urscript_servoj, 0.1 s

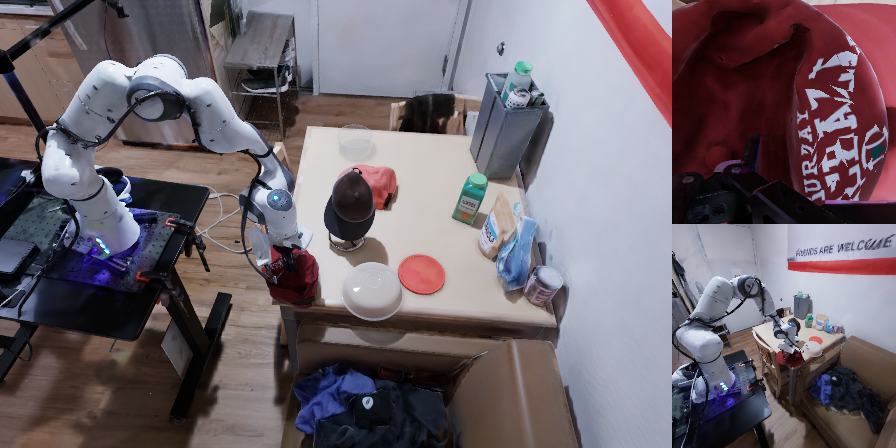R joints 26 43 -17 -120 43 155 -60, 528 65 42, -4 8 -100, -53 85 9, 88. Camera 825 -733 1253, -10 63 -77, 98 18 1
servoj([0.4540, 0.7579, -0.2925, -2.0985, 0.7495, 2.7031, -1.0427])
rq_move(1)

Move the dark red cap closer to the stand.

rq_move(117)
